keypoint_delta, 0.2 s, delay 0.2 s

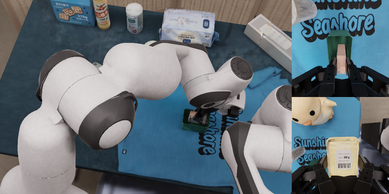R 301 995 326, 0 100 0, -18 0 -98, 61. L 174 1125 487, -22 97 3, -18 -1 -98, 17. Camera 1237, 0 90 44, 100 0 0

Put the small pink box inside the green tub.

R500500500493500461507500539 L503521503503500497505499506
